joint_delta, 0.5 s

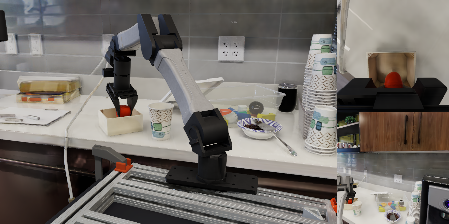R joints 47 140 125 -60 2 5, 336 364 63, 20 17 -97, 66 -75 1, 37. Camera -630 -86 374, 92 27 -27, 29 -96 0

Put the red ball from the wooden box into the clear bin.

R488338462482588507497
